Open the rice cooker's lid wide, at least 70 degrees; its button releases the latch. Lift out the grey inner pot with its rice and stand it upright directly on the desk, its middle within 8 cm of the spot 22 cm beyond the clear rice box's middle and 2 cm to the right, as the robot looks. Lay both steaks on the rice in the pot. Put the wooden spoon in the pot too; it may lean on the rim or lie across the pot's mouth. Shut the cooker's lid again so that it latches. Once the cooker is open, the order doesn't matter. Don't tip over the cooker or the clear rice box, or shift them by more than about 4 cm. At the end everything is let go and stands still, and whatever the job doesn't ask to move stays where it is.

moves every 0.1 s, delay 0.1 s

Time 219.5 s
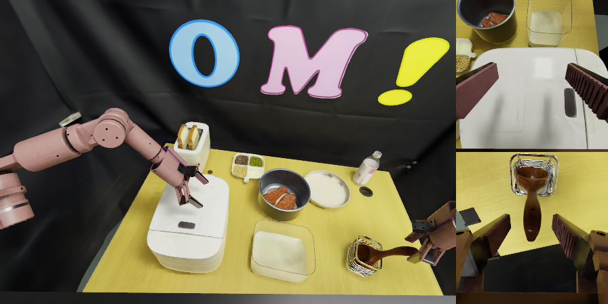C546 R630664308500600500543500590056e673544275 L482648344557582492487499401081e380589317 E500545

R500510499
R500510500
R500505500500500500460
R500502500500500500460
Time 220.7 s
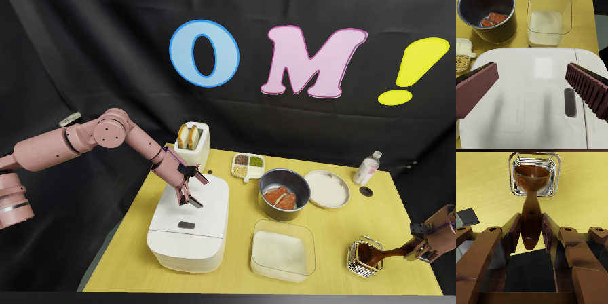C546 R630665307500600500543500590025e673545275 L482648344557582492487499401081e380589317 E500545

R500487501
R500487501
R500487500
R500487501
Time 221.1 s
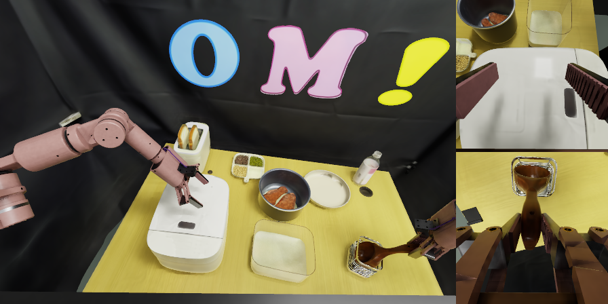C546 R630659307500600500543500590025e673541274 L482648344557582492487499401081e380589317 E500545

R501488501
R500487500
R500487500
R500487501
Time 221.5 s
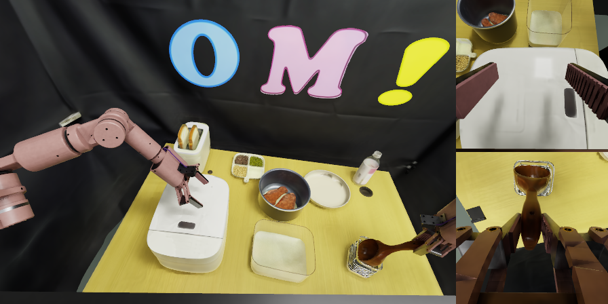C546 R630654307500600500543500590025e673537272 L482648344557582492487499401081e380589317 E500545

R500487501
R500487501
R500487500
R500488500
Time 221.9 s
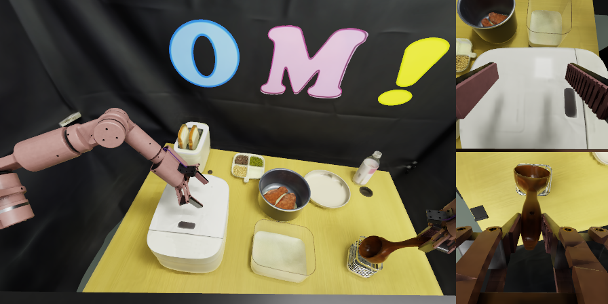C546 R630648307500600500543500590025e673533270 L482648344557582492487499401081e380589317 E500545

R500488501
R500487501
R500487500
R500487500
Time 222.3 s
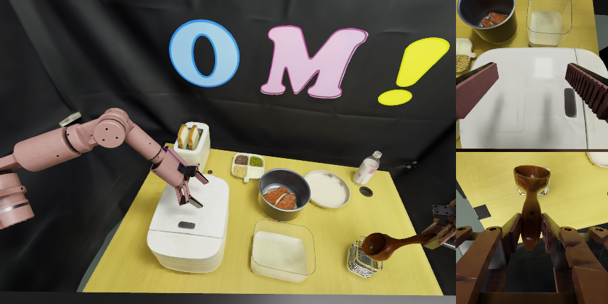C546 R630642307500600500543500590025e673531268 L482648344557582492487499401081e380589317 E500545

R500488501
R500488501
R500493500
hold
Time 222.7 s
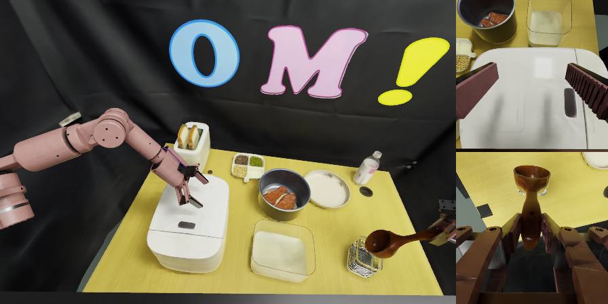C546 R630637307500600501543499590025e673528266 L482648344557582492487499401081e380589317 E500545

hold
hold
R495502507500499502490e500505504
R481506527503498507490e501516513
R464511550506498512490e500531524
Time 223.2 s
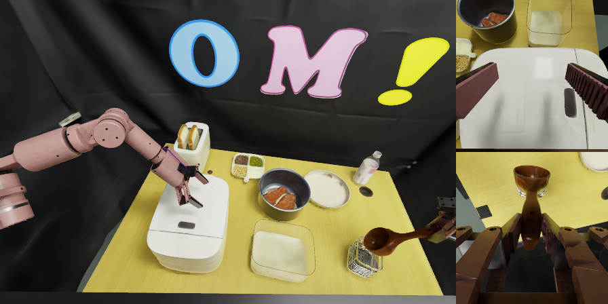C546 R628637310498600502542499591025e673531268 L482648344557582492487499401081e380589317 E500545

R449514566508498517490e497543533
R438514574509498520490e492550537
R436515573508499520490e486557537
R438514567507501519490e481556533
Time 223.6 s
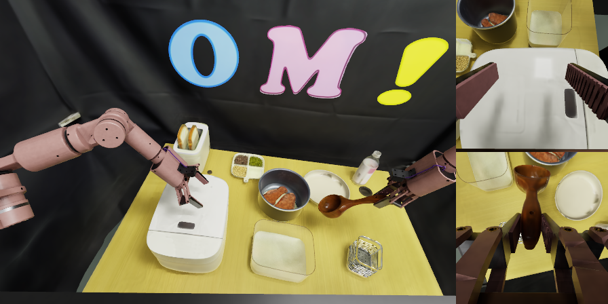C546 R607643340473595514540498592025e671547280 L482648344557582492487499401081e380589317 E500545

R445513555505502517490e479549526
R459510539504502513490e481537518
R475506522502502507490e488522510
R491503507e495508504
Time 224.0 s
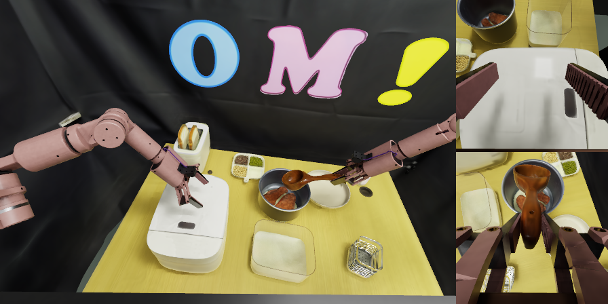C546 R587647361453585522542500591025e664566290 L482648344557582492487499401081e380589317 E500545

R498501500
hold
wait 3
R500506500
R501512500
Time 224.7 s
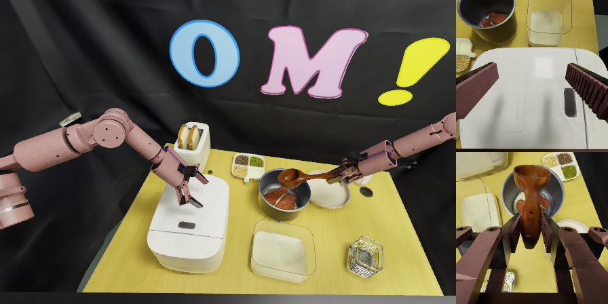C546 R585647362452585522543500590025e662568291 L482648344557582492487499401081e380589317 E500545

R501514500
R501514500
R501514500
R501514500
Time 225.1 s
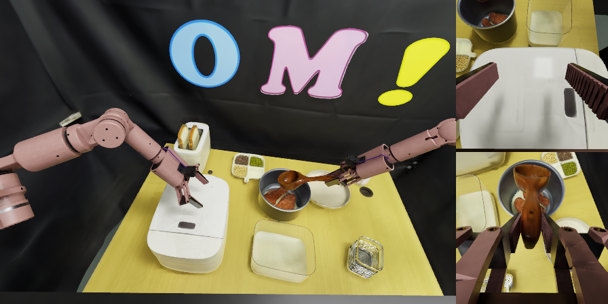C546 R586652363452585523543500590025e662570291 L482648344557582492487499401081e380589317 E500545

R500514500
R500514500
R500514499
R500514500
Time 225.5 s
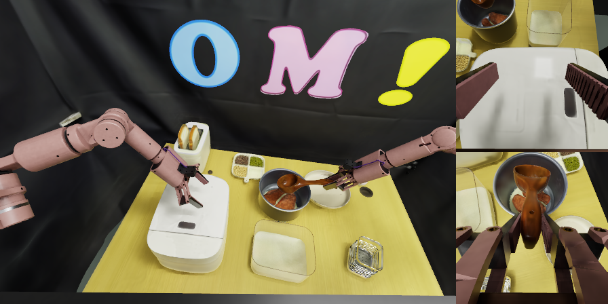C546 R586658363452585523543500590025e661574291 L482648344557582492487499401081e380589317 E500545

R500514500
R499514500
R499514500
R499514500
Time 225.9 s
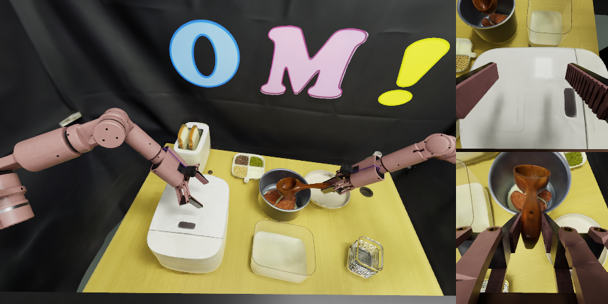C546 R586664363452585523543500590025e659577291 L482648344557582492487499401081e380589317 E500545

R499514500
R498513499
R498512500
R499511500
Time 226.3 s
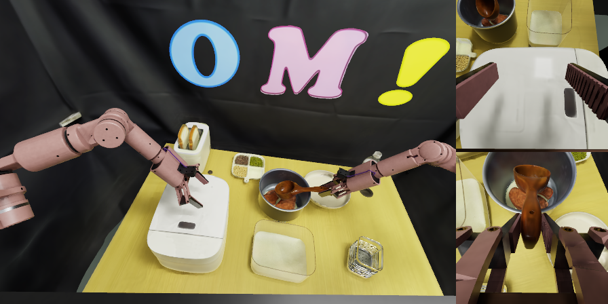C546 R585670364452585523543500590025e657580291 L482648344557582492487499401081e380589317 E500545

R499510500
R500509500
R500509500
R500509499
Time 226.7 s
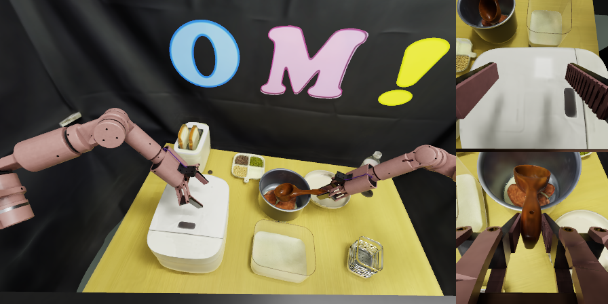C546 R585674363452585523543500590025e656583291 L482648344557582492487499401081e380589317 E500545

R499505499500500500523
R500502500500500500523
R500501500500500500520
R500500500500500500505
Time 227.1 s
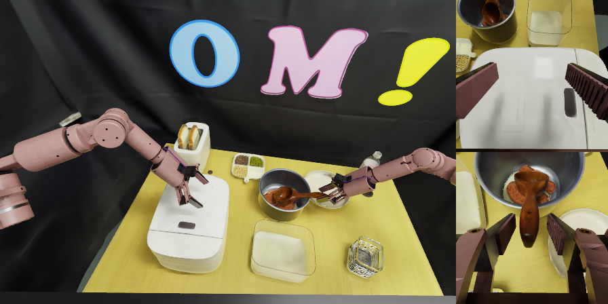C546 R585676363452585523543500590045e655584291 L482648344557582492487499401081e380589317 E500545

hold
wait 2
R502496499
R505492498
R506490497
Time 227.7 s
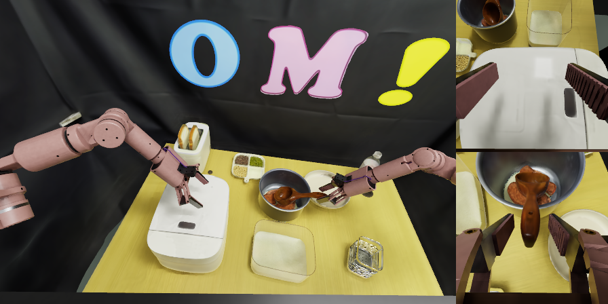C546 R586675363452585523542500591047e656583291 L482648344557582492487499401081e380589317 E500545

R506490497
R506490497
R507490498
R507490498
